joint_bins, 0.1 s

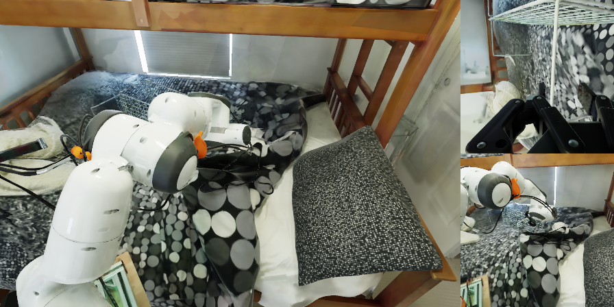R joints 16 32 18 -99 69 120 140, 498 526 260, -29 86 -42, 21 -37 -91, 44. Camera 162 -302 906, 43 63 -65, 82 -57 0

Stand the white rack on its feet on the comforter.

131 130 128 129 129 131 128 125
